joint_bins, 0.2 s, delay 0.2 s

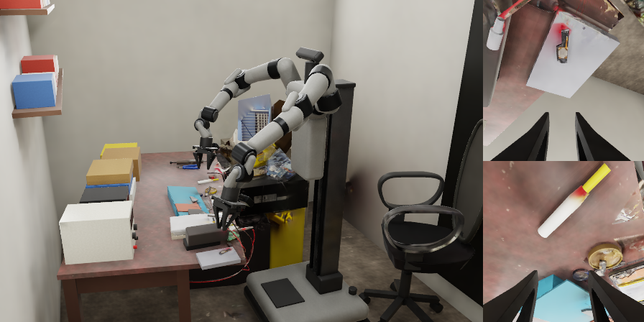R joints -60 54 -73 -103 -121 -52 8, 416 -175 90, 19 20 -96, -73 68 -1, 44. L joints -69 39 -80 -35 -64 -44 -13, 526 435 113, 31 15 -94, -43 90 0, 22. Camera 925 1694 822, -33 -88 -34, -94 35 0

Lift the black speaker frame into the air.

110 114 102 142 129 145 134 124 128 128 128 128 128 128 128 64
